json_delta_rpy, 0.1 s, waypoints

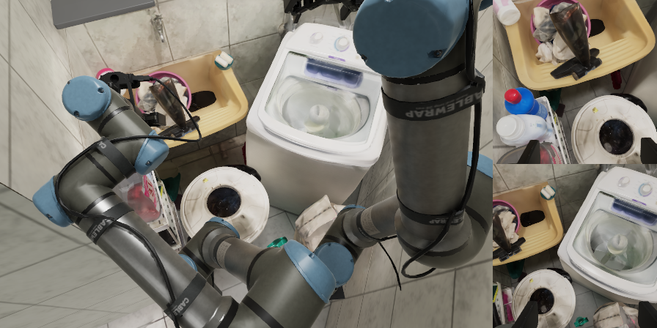R 372 -148 1533, 50 1 -87, 2 -100 0, 88. L 370 282 1240, 49 1 -87, 1 -100 -1, 88. Camera -132 25 1874, 49 -3 -87, -7 -100 -1

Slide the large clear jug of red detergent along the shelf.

{"left": {"position": {"x": -2.5, "y": 1.6, "z": -1.5}, "rotation": {"roll": 0.0, "pitch": 0.0, "yaw": 1.7}, "grip": 0.80}}
